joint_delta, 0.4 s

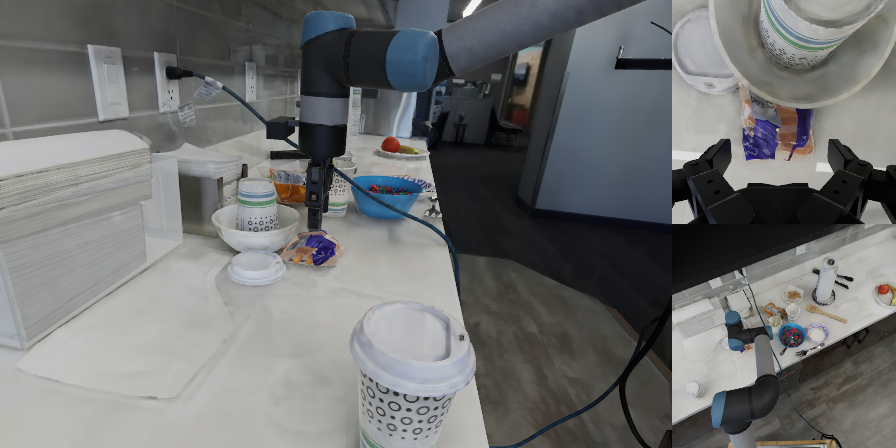R joints -170 -56 81 -115 -90 -22, 657 257 73, -1 0 -100, 54 -84 0, 85. Camera 266 728 296, 56 -75 -36, -78 -62 7

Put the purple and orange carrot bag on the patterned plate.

R500520532448500491501
